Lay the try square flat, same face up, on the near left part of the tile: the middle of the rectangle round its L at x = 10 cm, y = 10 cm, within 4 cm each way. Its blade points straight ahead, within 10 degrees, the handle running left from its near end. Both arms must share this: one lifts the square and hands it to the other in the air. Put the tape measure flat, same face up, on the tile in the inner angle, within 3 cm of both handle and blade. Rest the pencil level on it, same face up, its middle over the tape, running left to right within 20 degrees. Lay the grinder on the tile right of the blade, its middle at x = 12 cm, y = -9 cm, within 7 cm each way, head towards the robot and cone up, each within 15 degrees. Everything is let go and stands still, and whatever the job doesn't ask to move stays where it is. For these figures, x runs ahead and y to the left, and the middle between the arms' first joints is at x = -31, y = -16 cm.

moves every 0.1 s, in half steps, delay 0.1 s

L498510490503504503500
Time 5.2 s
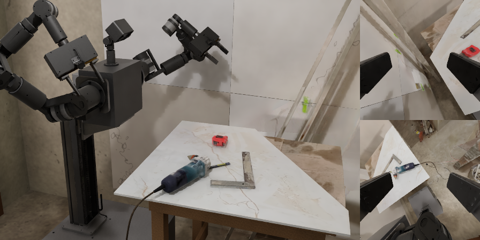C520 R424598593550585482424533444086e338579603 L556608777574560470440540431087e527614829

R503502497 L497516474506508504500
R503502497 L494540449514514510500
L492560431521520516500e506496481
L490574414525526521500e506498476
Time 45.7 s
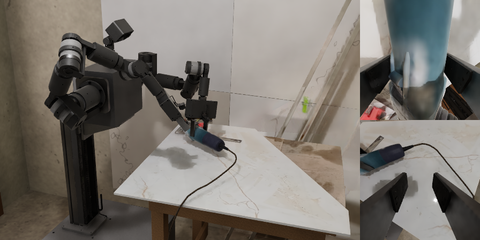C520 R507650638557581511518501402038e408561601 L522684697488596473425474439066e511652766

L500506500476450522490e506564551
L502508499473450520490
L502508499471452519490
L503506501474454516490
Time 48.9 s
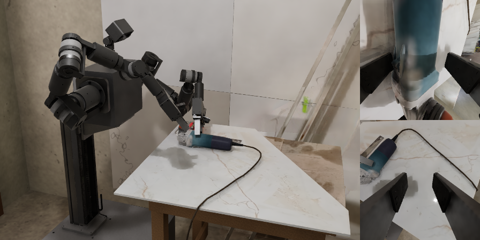C520 R507650638557581511518501402038e408561601 L523685700498576435484436425080e503680783

L501448544
L501464532
L501476521
L500490511
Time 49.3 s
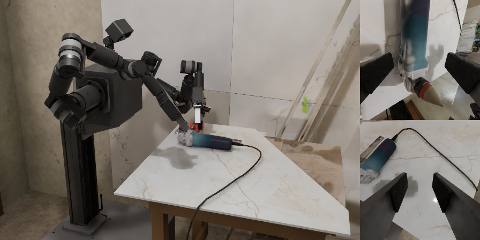C520 R507650638557581511518501402038e408561601 L524675707498575434484435426080e507676784

L501498504
hold
hold
hold
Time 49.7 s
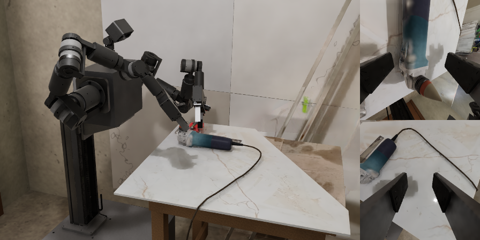C520 R507650638557581511518501402038e408561601 L524674708498575434484435426080e508675784

hold
hold
hold
hold
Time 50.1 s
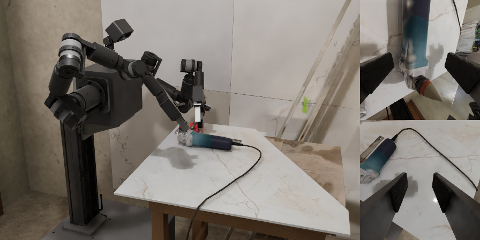C520 R507650638557581511518501402038e408561601 L524674708498575434484435426080e508675784

hold
hold
hold
hold
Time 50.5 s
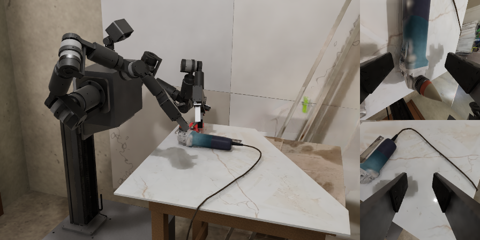C520 R507650638557581511518501402038e408561601 L524674708498575434484435426080e508675784

hold
hold
hold
hold
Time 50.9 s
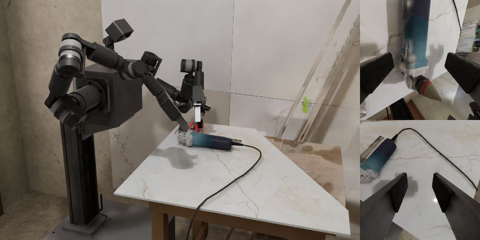C520 R507650638557581511518501402038e408561601 L524674708498575434484435426080e508675784

done
